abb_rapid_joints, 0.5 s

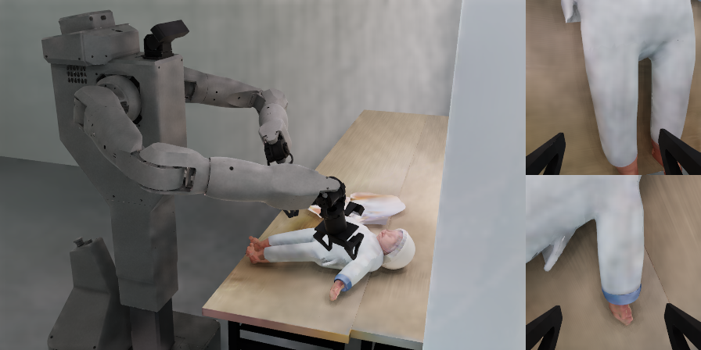R joints -80 -41 93 70 -37 -43 52, 740 -190 129, 14 31 -94, 91 -42 -1, 79. L joints 69 45 -89 -113 139 10 -59, 538 17 128, 37 -30 -88, 1 -95 33, 75. Torso joints -361. Base. Head 0 52. Camera 1010 -1623 881, -31 89 -34, 94 33 0
T_ROB_R: MoveAbsJ [-79.7,-41.3,92.6,69.8,-36.9,-42.7,51.8], vmax, fine, tool0;
T_ROB_R: g_MoveTo 79.4;
T_ROB_L: MoveAbsJ [69.1,44.7,-88.5,-113.2,139.5,9.6,-59.4], vmax, fine, tool0;
T_ROB_L: g_MoveTo 74.6;
Set_torso [-360.7];
Set_base [0.0,0.0,0.0];
Set_head [0.0,51.9];

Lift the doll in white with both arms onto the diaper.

T_ROB_R: MoveAbsJ [-78.2,-36.5,94.5,62.7,-35.0,-35.9,53.5], vmax, fine, tool0;
T_ROB_R: g_MoveTo 78.8;
T_ROB_L: MoveAbsJ [68.5,41.2,-89.6,-106.7,137.4,11.1,-56.3], vmax, fine, tool0;
T_ROB_L: g_MoveTo 76.0;
Set_base [-0.2,0.2,0.0];
